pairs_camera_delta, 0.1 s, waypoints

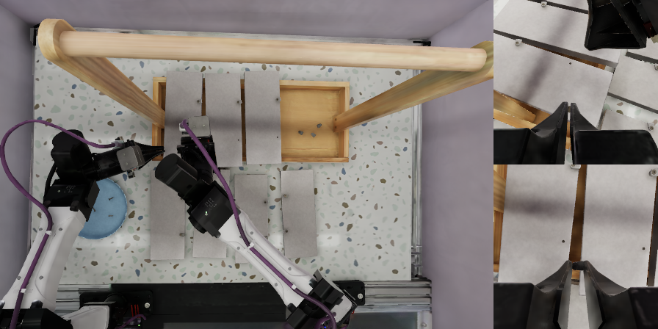R -111 -43 772, -9 -71 70, 100 -9 4, 12. L -217 -36 764, 87 -33 37, 35 94 0, 5. Camera 900, 5 -1 -100

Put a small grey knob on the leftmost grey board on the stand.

R: position x=-15 y=-11 z=-2 rotation rx=+4.6 ry=-0.4 rz=-1.5 grip=-5 | L: position x=+15 y=-15 z=-14 rotation rx=+2.3 ry=+6.6 rz=+3.2 grip=-5
